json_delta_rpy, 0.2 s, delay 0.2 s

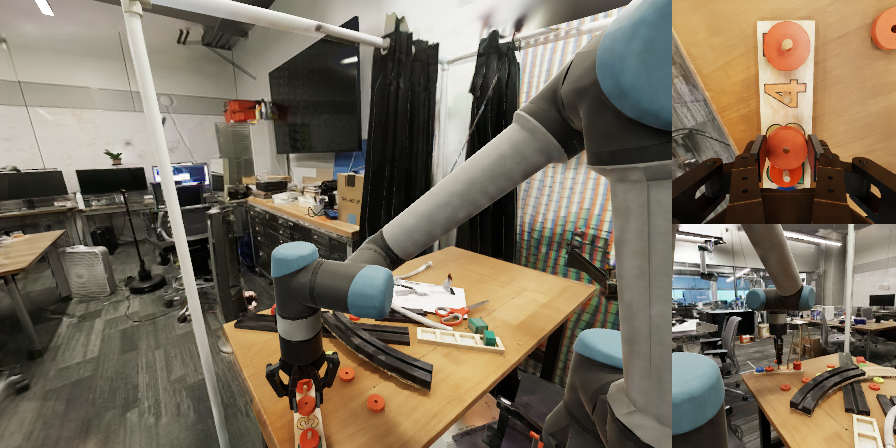R 383 320 65, -1 -1 -100, -50 -87 1, 33. Camera 29 543 512, 73 -64 -25, -67 -75 -3

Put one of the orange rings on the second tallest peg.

{"arm": {"position": {"x": 9.8, "y": -6.2, "z": -1.0}, "grip": 0.24}}
